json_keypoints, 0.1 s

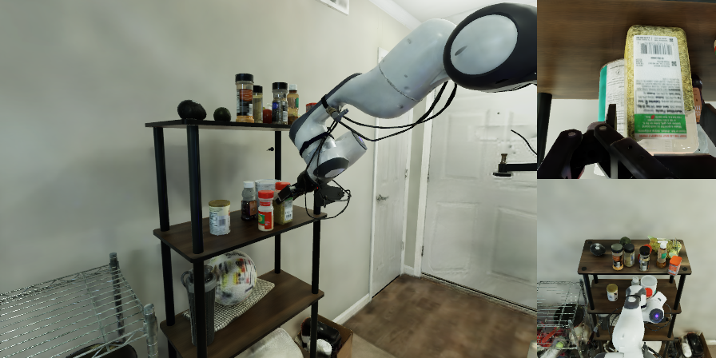R 772 -90 86, 77 7 -63, -9 100 0, 76. Camera 122 549 308, 75 -65 -16, -65 -76 0
{"arm": {"points": [679.3, -98.1, 162.0, 776.5, -137.3, 86.4, 767.5, -41.9, 86.1]}}

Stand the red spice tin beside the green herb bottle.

{"arm": {"points": [678.0, -97.7, 162.9, 775.2, -136.4, 87.1, 766.1, -41.2, 87.1]}}
